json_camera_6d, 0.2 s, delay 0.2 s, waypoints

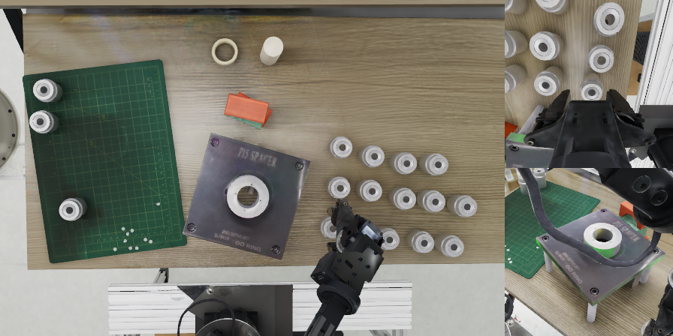R 127 91 809, -4 -5 100, 0 100 5, 44. Camera 866, 5 5 -100
{"arm": {"position": [0.127, 0.091, 0.809], "rotation": [0.999, -0.003, 0.039, 0.001, 0.999, 0.047], "gripper": 0.044}}

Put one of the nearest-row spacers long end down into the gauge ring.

{"arm": {"position": [0.126, 0.096, 0.824], "rotation": [0.999, -0.004, 0.053, 0.002, 0.999, 0.032], "gripper": 0.044}}
